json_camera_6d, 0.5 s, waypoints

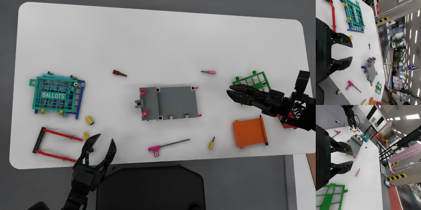R 256 -52 798, -86 -33 39, 51 -50 70, 28. L -175 112 754, 24 -71 66, 90 41 12, 41. Camera 843, 18 -16 -97
{"right": {"position": [0.256, -0.052, 0.798], "rotation": [0.036, -0.798, -0.601, 0.511, -0.502, 0.697], "gripper": 0.028}, "left": {"position": [-0.175, 0.112, 0.754], "rotation": [0.362, -0.569, -0.738, 0.902, 0.414, 0.123], "gripper": 0.041}}

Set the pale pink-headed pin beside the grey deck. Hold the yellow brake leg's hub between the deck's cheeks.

{"right": {"position": [0.248, -0.094, 0.833], "rotation": [-0.503, -0.564, -0.654, 0.410, -0.823, 0.394], "gripper": 0.028}, "left": {"position": [-0.214, 0.182, 0.764], "rotation": [0.077, -0.626, -0.776, 0.965, -0.149, 0.216], "gripper": 0.042}}
